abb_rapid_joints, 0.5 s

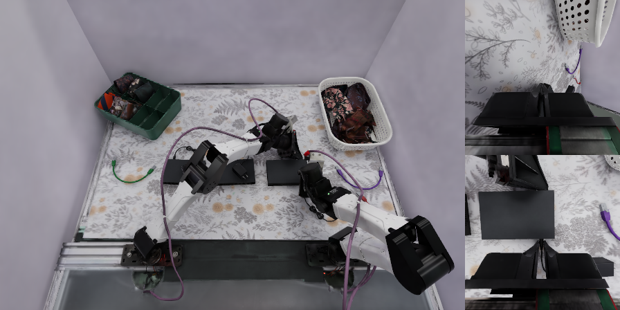R joints 29 62 19 -5 19 21, 243 -223 27, 72 1 -70, 1 -100 -1, 9. L joints -47 150 121 -11 26 -43, 370 -226 21, 15 -80 -58, -33 -60 73, 0. Camera -188 19 950, 52 2 -85, 0 -100 -2
T_ROB_R: MoveAbsJ [28.5,62.0,18.9,-4.8,19.3,21.3], vmax, fine, tool0;
T_ROB_R: g_MoveTo 8.7;
T_ROB_L: MoveAbsJ [-46.9,150.1,120.5,-11.1,25.9,-43.3], vmax, fine, tool0;
T_ROB_L: g_MoveTo 0.0;

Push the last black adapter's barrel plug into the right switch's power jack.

T_ROB_R: MoveAbsJ [28.6,61.3,18.9,-5.9,18.8,21.1], vmax, fine, tool0;
T_ROB_R: g_MoveTo 0.0;
T_ROB_L: MoveAbsJ [-46.4,152.3,124.1,-12.7,26.7,-42.5], vmax, fine, tool0;
